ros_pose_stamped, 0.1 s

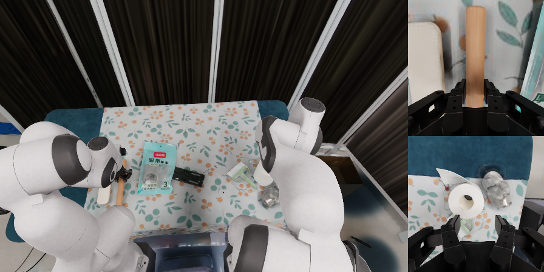R 332 -366 256, 0 0 -100, -99 -13 0, 52. L 337 319 38, 1 1 -100, 6 -100 -1, 25. Camera -121 -33 1104, 55 -3 -83, -1 -100 3
right_pose: {position: {x: 0.3321, y: -0.3660, z: 0.2557}, orientation: {x: 0.751, y: -0.660, z: 0.000, w: 0.001}}
right_gripper: {position: 0.0520}
left_pose: {position: {x: 0.3367, y: 0.3188, z: 0.0381}, orientation: {x: -0.999, y: -0.032, z: -0.005, w: 0.006}}
left_gripper: {position: 0.0250}

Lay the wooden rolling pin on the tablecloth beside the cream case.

right_pose: {position: {x: 0.3323, y: -0.3659, z: 0.2558}, orientation: {x: 0.751, y: -0.660, z: -0.001, w: 0.000}}
right_gripper: {position: 0.0518}
left_pose: {position: {x: 0.3405, y: 0.3164, z: 0.0342}, orientation: {x: -1.000, y: -0.031, z: -0.001, w: -0.001}}
left_gripper: {position: 0.0003}
